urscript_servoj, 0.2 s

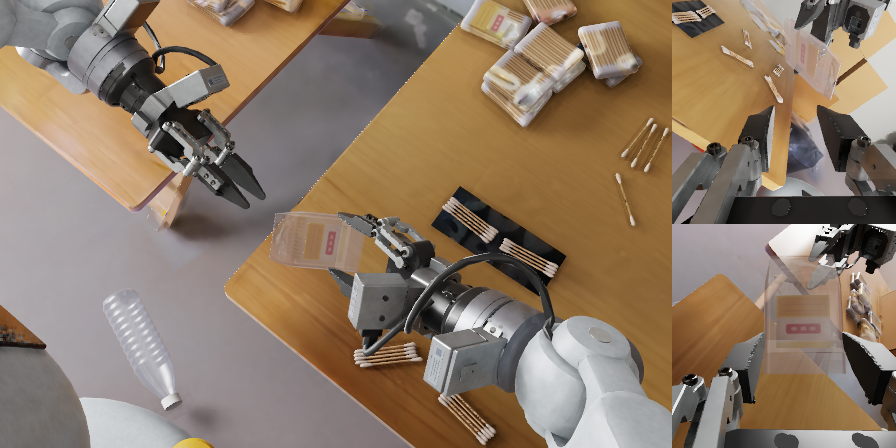R joints 7 32 -80 94 0 35 -10, 388 -48 111, 5 88 -48, 66 33 68, 60. L joints 16 -38 58 -76 -81 5 61, 374 67 97, -6 -98 -18, -71 -9 70, 37. Camera 126 -257 974, 30 24 -92, 63 -77 0
servoj([0.1192, 0.5612, -1.3985, 1.6409, -0.0040, 0.6090, -0.1827]) # right
rq_move(98) # right
servoj([0.2754, -0.6583, 1.0162, -1.3261, -1.4082, 0.0801, 1.0721]) # left
rq_move(160) # left

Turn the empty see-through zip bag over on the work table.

servoj([0.1719, 0.5961, -1.4404, 1.6801, 0.3234, 0.3413, -0.4108]) # right
rq_move(116) # right
servoj([0.2536, -0.6808, 0.9865, -1.3075, -1.1444, -0.1035, 1.0258]) # left
rq_move(161) # left
